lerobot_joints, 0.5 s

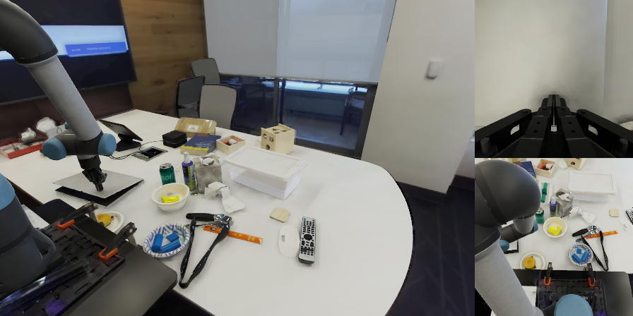R joints -152 -52 122 -160 -90 20, 377 354 70, 1 0 -100, 14 -99 0, 1. Camera -52 -639 641, 75 48 -45, 52 -85 -4
{"j1.pos": -151.8, "j2.pos": -51.6, "j3.pos": 121.6, "j4.pos": -160.5, "j5.pos": -90.0, "j6.pos": 20.3, "grip.pos": 2}

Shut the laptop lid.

{"j1.pos": -151.7, "j2.pos": -49.4, "j3.pos": 121.9, "j4.pos": -162.8, "j5.pos": -90.1, "j6.pos": 20.5, "grip.pos": 0}
